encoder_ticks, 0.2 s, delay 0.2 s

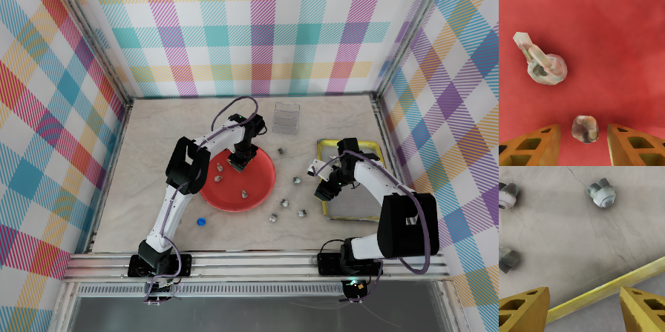R joints 3 80 45 -44 -19 -57, 251 -239 71, 16 34 -93, 88 -48 -2, 50. L joints -36 138 115 -66 -1 -87, 380 35 19, 0 1 -100, 78 -62 -1, 33. Camera -168 -3 946, 50 2 -86, -1 -100 -2
2080,2956,2562,1543,1829,1404,50,1642,3620,3352,1294,2042,1058,33

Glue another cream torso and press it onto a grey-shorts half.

2172,2882,2450,1578,1699,1136,51,1642,3620,3352,1294,2042,1058,33
